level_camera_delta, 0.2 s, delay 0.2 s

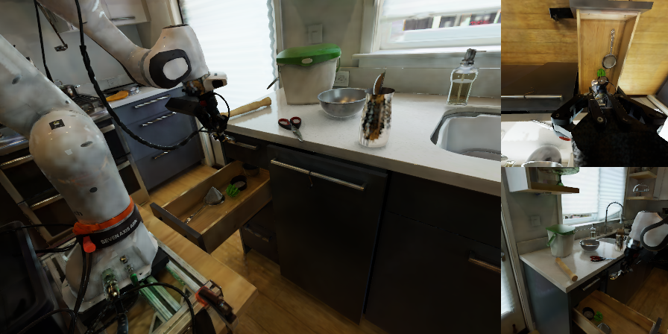R -153 322 781, 11 98 16, -75 -2 66, 23. Camera 368, -7 50 86, 99 13 0

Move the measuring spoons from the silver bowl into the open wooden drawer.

R500552527508491498477
